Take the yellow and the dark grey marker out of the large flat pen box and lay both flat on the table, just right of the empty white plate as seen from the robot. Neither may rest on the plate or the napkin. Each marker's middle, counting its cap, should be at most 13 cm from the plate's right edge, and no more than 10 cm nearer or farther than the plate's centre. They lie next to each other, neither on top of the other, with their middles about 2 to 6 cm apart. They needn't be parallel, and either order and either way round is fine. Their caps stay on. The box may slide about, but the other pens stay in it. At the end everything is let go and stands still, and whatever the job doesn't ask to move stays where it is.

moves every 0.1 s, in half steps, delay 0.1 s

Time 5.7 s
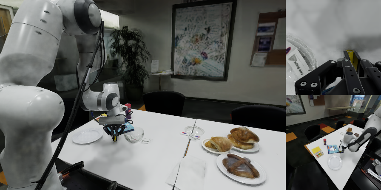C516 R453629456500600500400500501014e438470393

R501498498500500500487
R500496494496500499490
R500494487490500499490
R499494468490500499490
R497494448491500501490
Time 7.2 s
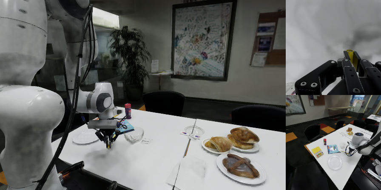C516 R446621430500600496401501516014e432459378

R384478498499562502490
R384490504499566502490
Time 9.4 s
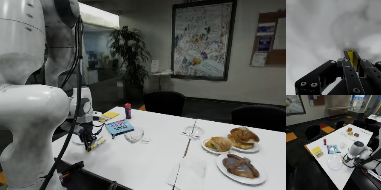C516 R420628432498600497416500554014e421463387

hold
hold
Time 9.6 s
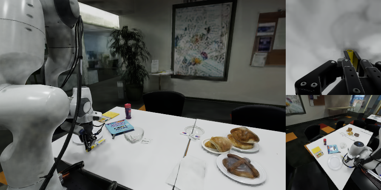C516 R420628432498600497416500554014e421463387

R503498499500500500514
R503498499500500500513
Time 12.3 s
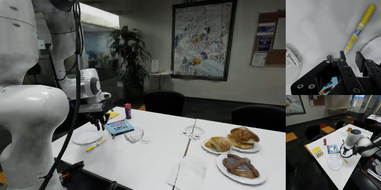C516 R438608454510599502401510510027e425457377

R563526567493478491500
R549522553492488493500
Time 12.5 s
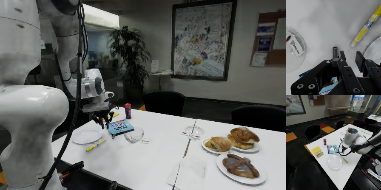C516 R442609459512599503401511503027e426459380

R533518533493494495500
R519514517493496495500
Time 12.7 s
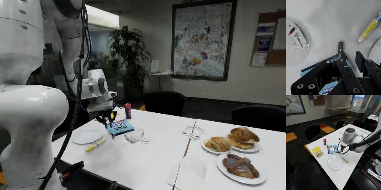C516 R445610462512599502401512501027e427460383

R510510508493498495500
R508508503495498496500
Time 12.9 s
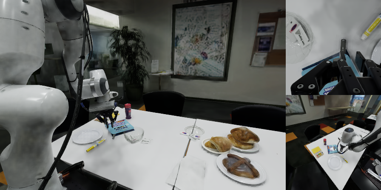C516 R446611463512599502401512501027e427461384

R506508500495498496500
R506508500495498496500
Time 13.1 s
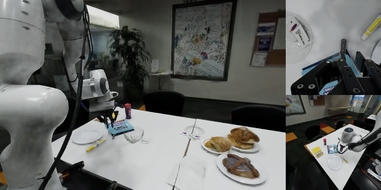C516 R446611463512599502401512501027e427461384

R506508502
R504506501
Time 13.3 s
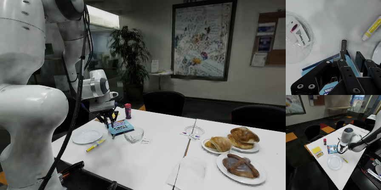C516 R446611463513599501401513499027e427462384

R501504503
hold
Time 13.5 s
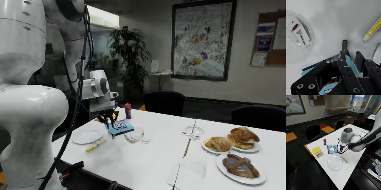C516 R446612463514599500401514499027e427462385

hold
hold
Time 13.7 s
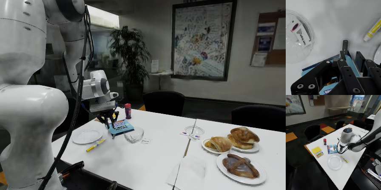C516 R447612463514599500401514499027e427462385

hold
hold
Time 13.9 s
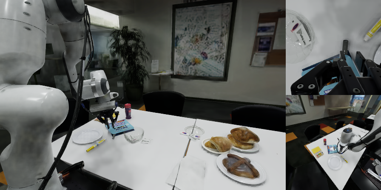C516 R446612463514599500401514499027e427462385

hold
hold
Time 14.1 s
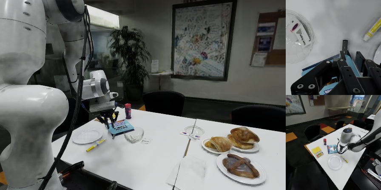C516 R446612463514599500401514499027e427462385

hold
hold
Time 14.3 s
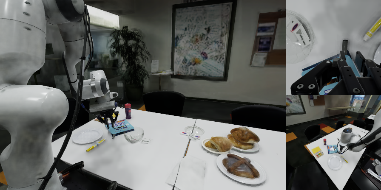C516 R446612463514599500401514500027e427462386

R503516497
R505534498
R507560498
R510580501
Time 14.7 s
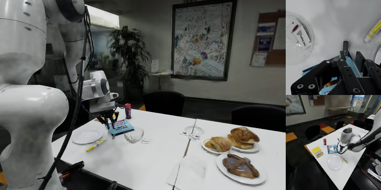C516 R447614462515599499401515500027e427463387

R507580509
R508574513
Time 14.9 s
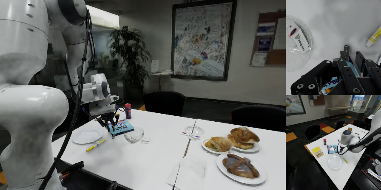C516 R448619461514599498401514500027e428466390

R505558517
R504544518
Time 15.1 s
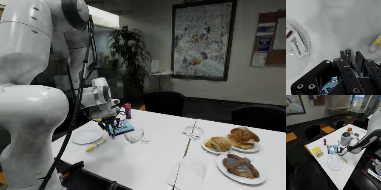C516 R448624461514599498401514500027e428468393

R502532518
R501524515
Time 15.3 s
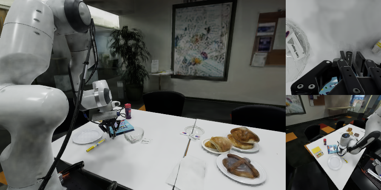C516 R449626461514599498401514500027e428470395

R500516513
R498512512
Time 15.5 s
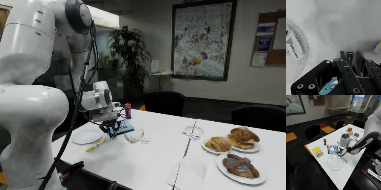C516 R449627462515599498401515500027e428471396

R498508512
R498506512
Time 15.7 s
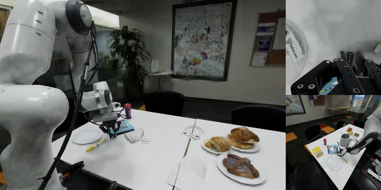C516 R449627462515599498401515500027e428471396

R498506512
R499508510
R499508508
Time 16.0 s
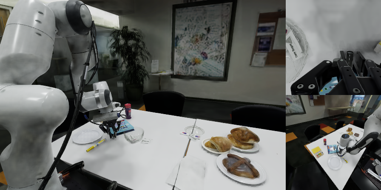C516 R449628462514599499401514500027e429471396

R499506504
R499504502
